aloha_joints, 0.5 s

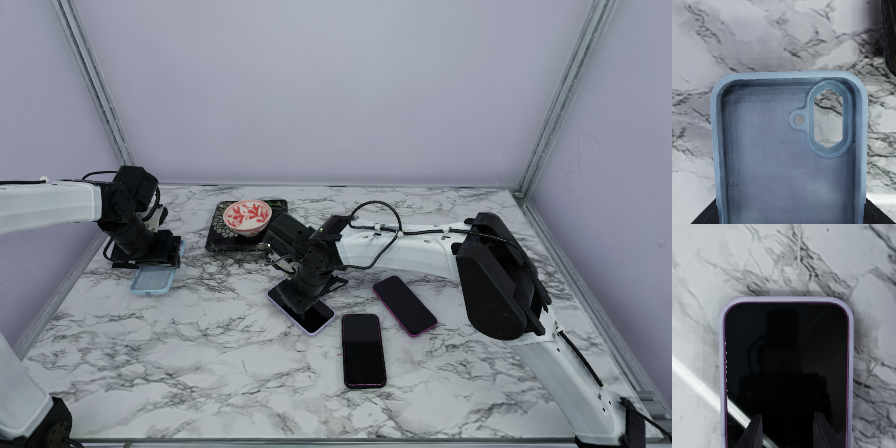R joints 59 139 116 -46 7 12, 309 65 26, 30 25 -92, 71 -71 4, 29. L joints -6 98 65 -39 -2 -8, 370 365 65, 33 1 -94, 4 -100 0, 75. Camera -180 -1 645, 76 -1 -65, 0 -100 1
[-0.111, 1.704, 1.136, -0.680, -0.043, -0.145, 0.79, 1.021, 2.422, 2.033, -0.810, 0.116, 0.205, 0.30]

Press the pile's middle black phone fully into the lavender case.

[-0.302, 1.652, 1.060, -0.689, -0.146, -0.457, 0.68, 1.019, 2.300, 1.977, -0.815, 0.114, 0.204, 0.30]
